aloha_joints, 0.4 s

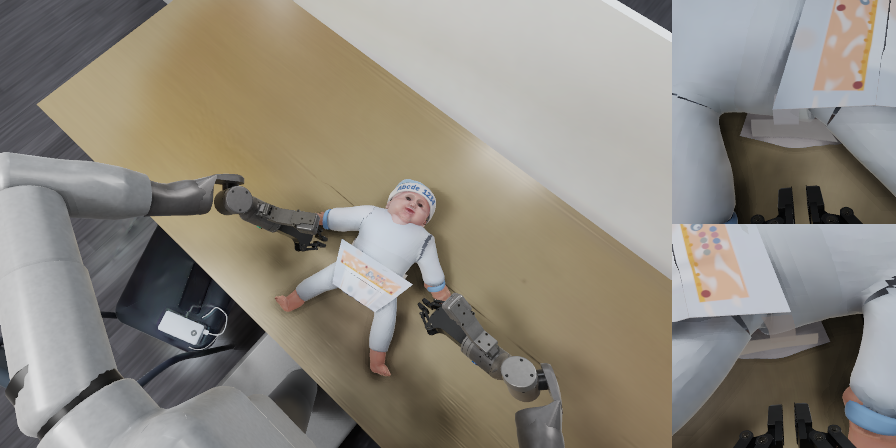R joints 55 44 -92 -74 42 -2 39, 424 -76 80, 9 76 -64, 99 -11 0, 8. L joints -68 71 116 -95 -55 -9 -22, 375 211 79, 34 -69 -64, -90 -44 0, 9. Camera 246 53 937, 21 18 -96, 67 -74 0
[-1.180, 1.243, 2.021, -1.659, -0.960, -0.160, -0.389, 0.13, 0.966, 0.776, -1.601, -1.284, 0.742, -0.033, 0.682, 0.11]

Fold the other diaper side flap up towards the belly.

[-1.217, 1.321, 2.018, -1.708, -0.945, -0.145, -0.441, 0.51, 0.993, 0.836, -1.594, -1.341, 0.751, -0.018, 0.715, 0.51]
